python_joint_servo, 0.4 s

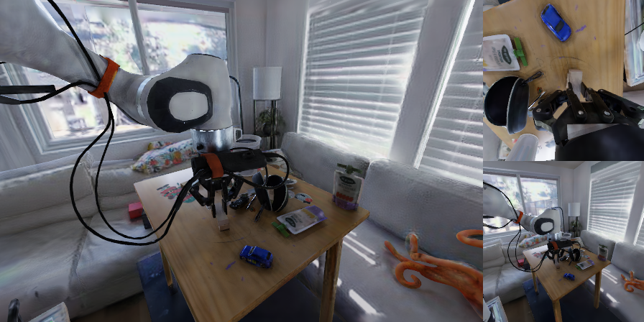R joints 9 -15 -13 -137 -5 123 -65, 455 -35 45, 0 -1 -100, -91 41 -1, 25. Camera 199 -385 355, 64 66 -38, 71 -70 -3
arm.servo_j([0.164, -0.258, -0.227, -2.399, -0.081, 2.146, -1.141])
arm.gripper.move(0.025)

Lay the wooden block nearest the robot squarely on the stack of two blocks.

arm.servo_j([0.162, -0.246, -0.229, -2.389, -0.074, 2.141, -1.147])
arm.gripper.move(0.050)
